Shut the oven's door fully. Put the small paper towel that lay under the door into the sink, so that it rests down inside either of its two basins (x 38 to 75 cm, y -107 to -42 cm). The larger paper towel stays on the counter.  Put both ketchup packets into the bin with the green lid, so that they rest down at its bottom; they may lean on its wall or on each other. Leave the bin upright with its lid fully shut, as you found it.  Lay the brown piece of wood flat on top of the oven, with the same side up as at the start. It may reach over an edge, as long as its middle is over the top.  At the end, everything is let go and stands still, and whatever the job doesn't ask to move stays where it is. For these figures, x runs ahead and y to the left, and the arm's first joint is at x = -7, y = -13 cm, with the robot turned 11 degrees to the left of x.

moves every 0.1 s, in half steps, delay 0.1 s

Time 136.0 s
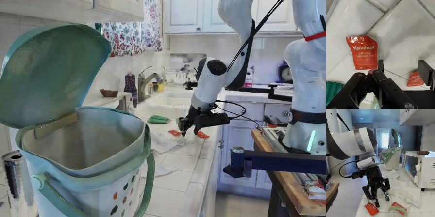C515 R527594496480586547408500461056e589438462

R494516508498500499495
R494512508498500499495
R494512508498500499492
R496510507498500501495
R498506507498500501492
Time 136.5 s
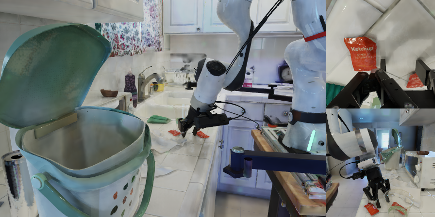C515 R526595496480586546408500461048e588439462

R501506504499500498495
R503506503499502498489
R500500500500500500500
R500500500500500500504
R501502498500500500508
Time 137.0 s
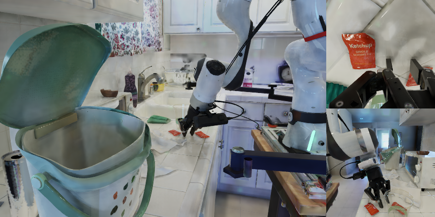C515 R526594497480586546408499461035e588439463

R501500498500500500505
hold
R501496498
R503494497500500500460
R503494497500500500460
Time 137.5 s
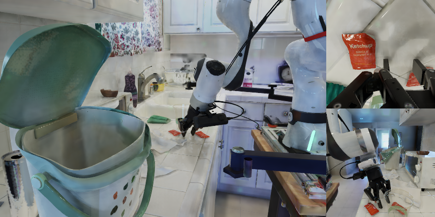C515 R526595497480586546408499461040e587439463

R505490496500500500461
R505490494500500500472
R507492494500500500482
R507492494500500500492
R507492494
